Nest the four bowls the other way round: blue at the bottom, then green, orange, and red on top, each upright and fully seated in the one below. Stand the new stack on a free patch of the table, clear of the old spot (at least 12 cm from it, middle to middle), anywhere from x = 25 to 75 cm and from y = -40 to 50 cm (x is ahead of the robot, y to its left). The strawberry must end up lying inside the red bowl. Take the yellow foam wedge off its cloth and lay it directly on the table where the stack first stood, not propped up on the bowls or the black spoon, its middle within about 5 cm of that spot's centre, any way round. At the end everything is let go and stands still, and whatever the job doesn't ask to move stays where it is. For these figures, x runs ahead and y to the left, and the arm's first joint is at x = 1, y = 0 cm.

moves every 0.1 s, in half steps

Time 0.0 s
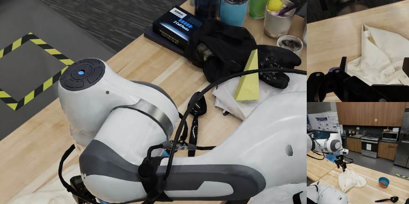C549 R481714377508600501418507443087e584625330

R502504517500500500474
R504508532500500500473
R508522579499500502476
R511534623501500502486
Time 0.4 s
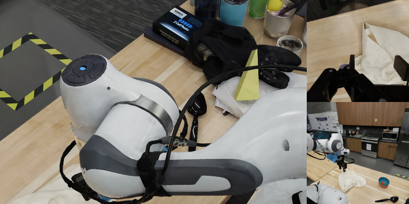C549 R481714379508600500418507443065e584624330

R517546662
R520554681500500500500
R521558688498500501500
R520558689
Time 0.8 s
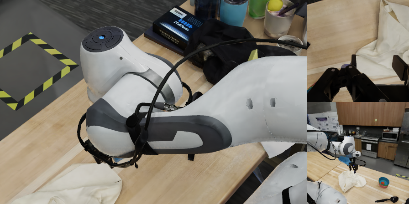C549 R484722407505600501417505445061e572619337

R516556690498500501500
R511554691
R511554693499500502500
R511554693
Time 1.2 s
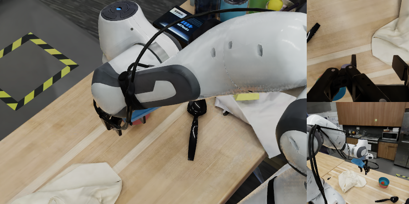C549 R487728430503600500416503446061e561614350

R510556695499500502500
R512556696
R511570693
R512582689500498500500
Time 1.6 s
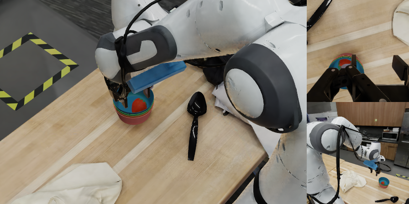C549 R490737460500600500415500448061e548616372

R509600670
R507612653
R503598615
R497578582
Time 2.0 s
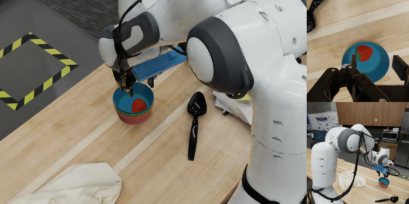C549 R492752480502600500415502448061e538623391

R495544550
R492516529
R496500515
R497492510
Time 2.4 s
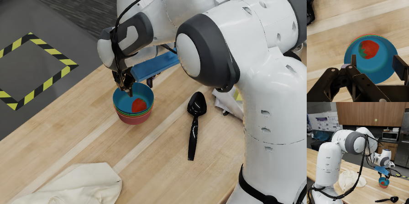C549 R491757484502600500415502447061e535626397

R501494504
R501496502
R502496501
R502498501
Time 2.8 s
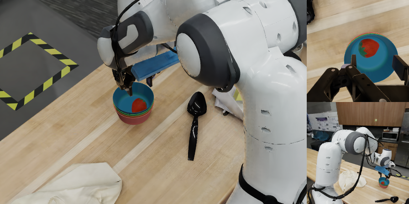C549 R491756485501600500415501447061e535626397

hold
hold
hold
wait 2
R497512503499494502500
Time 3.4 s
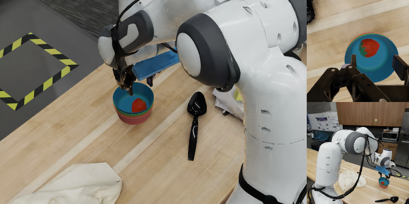C549 R491756485501600500416501446061e535626397

R494528509499488502500
R490568514499472502500
R486608521500458500500
R489620518500466500500
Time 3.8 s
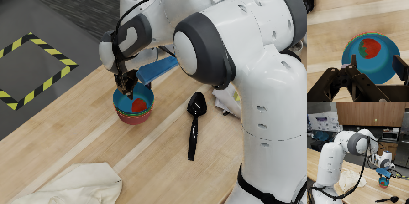C549 R490761486500600501422500437061e534628399

R490616516498480499500
R493590513498490499500
R493564513
R494536509
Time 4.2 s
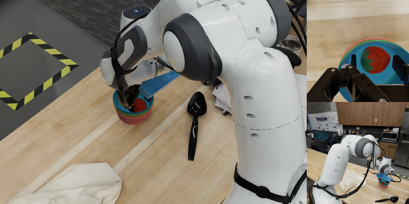C549 R490776487500600500428500431061e531635407

R495520505
R495510503
R495508503
R498508501500500500460
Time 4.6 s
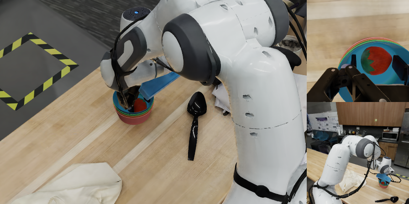C549 R490777487500600500428500431059e530636408

R498508501500500500460
R498508501500500500460
R498508501500500500460
R498492501500500500460
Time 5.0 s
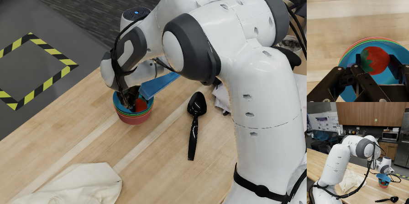C549 R490777487500600500428500431048e530636408

R498478501501500498460
R499438498501500498460
R500400492501498498490
R501388459
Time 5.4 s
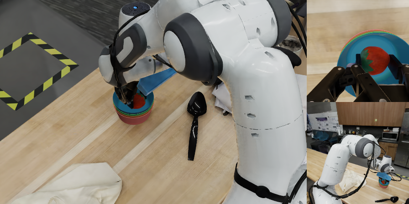C549 R488772489499600501428500430048e531634406

R501388426499494498490
R499420371497492495490
R500452328497490495490
R501484308498490493490
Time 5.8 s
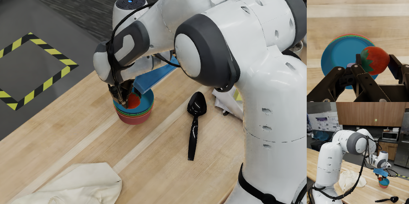C549 R485762475498600499432498427048e535626396

R501498310500492494490
R508532351503494497490
R515560390505496497490
R519580435505498497490
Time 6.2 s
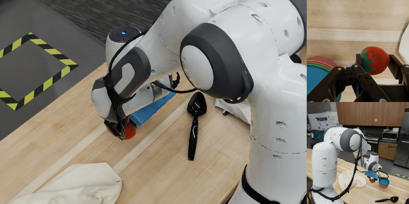C549 R483768454498600499436498423048e535623390

R519592466
R512580487
R507564496
R506546500
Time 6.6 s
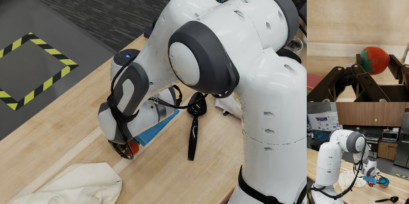C549 R484781451498600499436498423048e531627395

R505534503
R503518505
R503506505
R503500505
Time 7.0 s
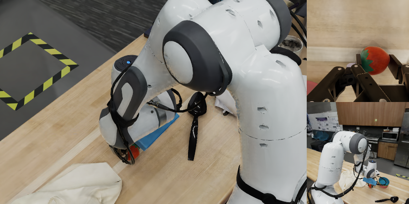C549 R484784451498600499436498423048e529629398

R503496505
R505496503
R505496503
R504496501
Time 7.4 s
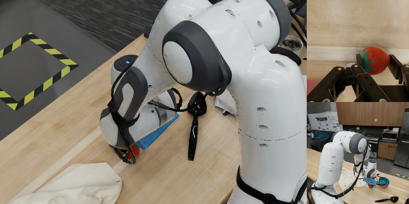C549 R485784452499600500436499423048e529629398

R502496499
R501496498
R501496498
R502496499
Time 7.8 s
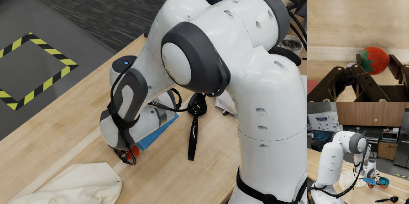C549 R485784451500600500435500424048e529629397

R502496501
R502496501
R502496499
R501496498
R501496498
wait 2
R503500497
R503500497
R503500497
R503500497
R503500497
R503500497
hold
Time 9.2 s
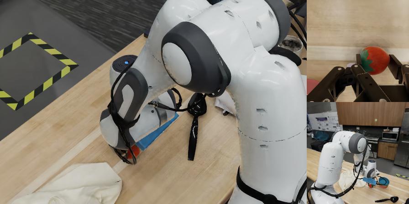C549 R485784452500600500435500424048e529629397

hold
R501498498500500500516
R500498500500500500516
R500498500500500500516
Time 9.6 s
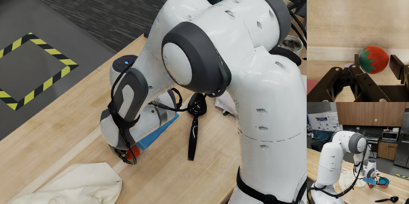C549 R485784451500600500435500424053e529629397

R500500500500500500510
R500486500
R500472500
R499434502501500498500
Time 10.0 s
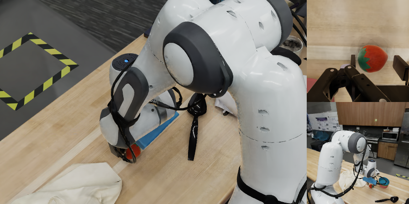C549 R485782452500600500435500424063e530627395

R498402506503500497500
R491390527508500494467
R483390547512500493467
R471422587515502490469
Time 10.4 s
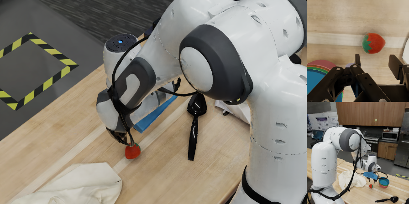C549 R484767456503600504437505423045e535622388

R460456622518502486479
R456494635516502486489
R452524634512502487500
R458554605506504491500
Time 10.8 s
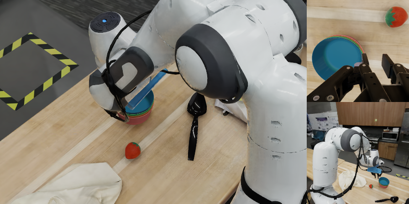C549 R481760472509599512437515424029e533624391

R463572577503504495500
R471572546
R475564531
R477544523
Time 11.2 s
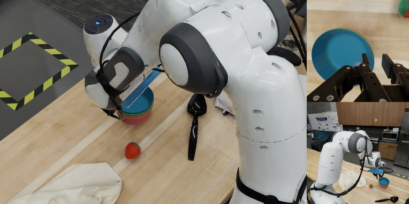C549 R480767477512599512437517424029e528629397

R478530521
R478522519
R481518518
R481520516
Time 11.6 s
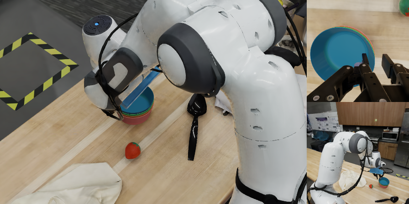C549 R479768478512599512437517424029e527630398

R481520516
R484520512
R489516510
R494510507
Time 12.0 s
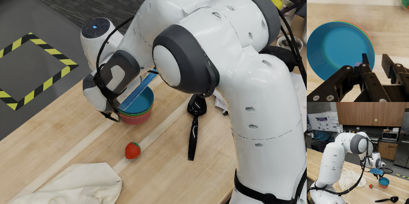C549 R477771479511598513436517425029e525632400

R499502504
hold
R501494498
R501494496
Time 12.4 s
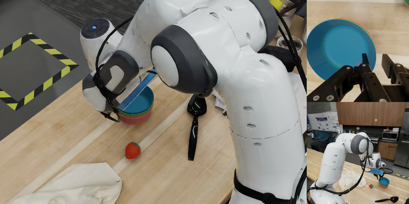C549 R476771480511598514436517425029e525632400

R501496496
R503496497
R503496497
R503496497
R503496497
R503496497
R503496497
R503496497
R503498495
R503498495
R503500495
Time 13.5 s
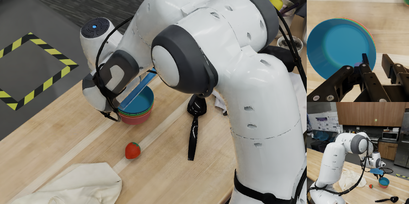C549 R476770480511598514436518425029e525632400

R503500495
R503500497
hold
hold
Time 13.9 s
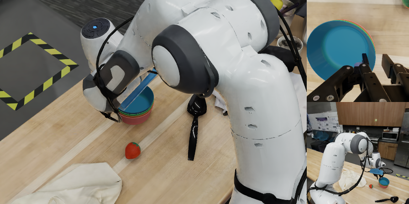C549 R477770480511598514436517425029e525632400

hold
hold
R500502500
hold
R500504500
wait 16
R498502501
R498502501
R497502503
R497502503
R497500503
R497500503
R497500503
R497500503
hold
hold
hold
hold
hold
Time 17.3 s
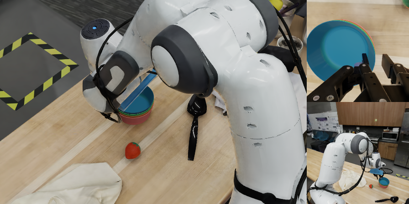C549 R477771480511598513436517425029e525632400

R500500500500500500470
R500500500500500500470
R500500500500500500473
R500500500500500500483
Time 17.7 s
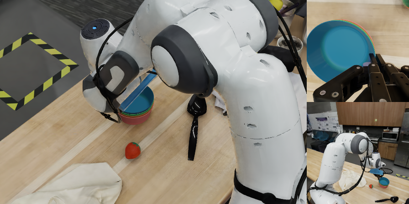C549 R477771480511598513436517425007e525632400

R500500500500500500493
hold
R500486500
R500472500
R500444500
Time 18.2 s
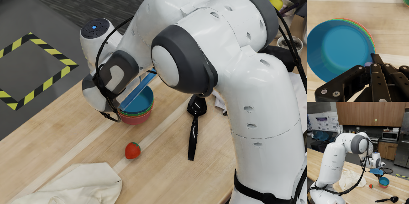C549 R476770480511598514436517425002e525632400

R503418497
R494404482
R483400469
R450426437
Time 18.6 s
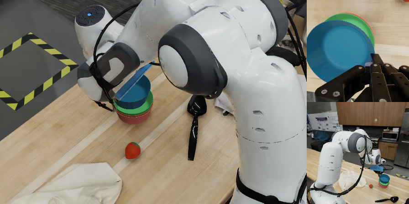C549 R474760481511598515436518425002e527629396

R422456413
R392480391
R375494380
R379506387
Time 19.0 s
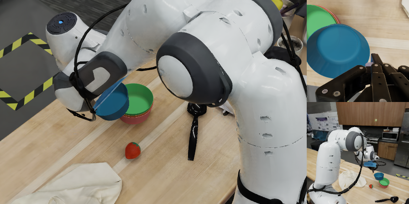C549 R457756466509599514437517425000e525627391

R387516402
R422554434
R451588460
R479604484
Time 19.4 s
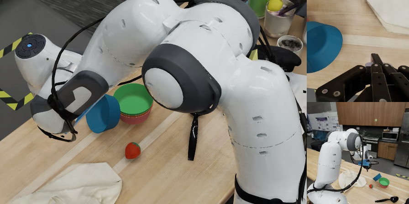C549 R445761455510599514437517424000e519630390

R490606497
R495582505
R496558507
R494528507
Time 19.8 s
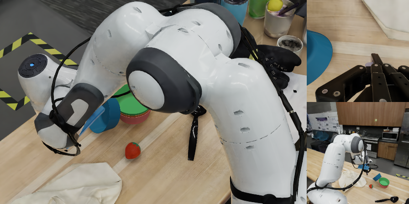C549 R444776454511599512436516425000e513637396

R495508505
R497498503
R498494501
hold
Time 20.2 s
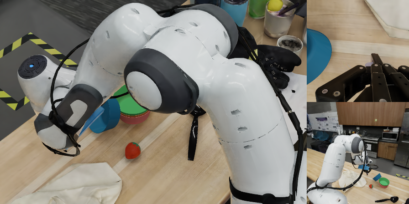C549 R443777455511599513436517425000e512638396

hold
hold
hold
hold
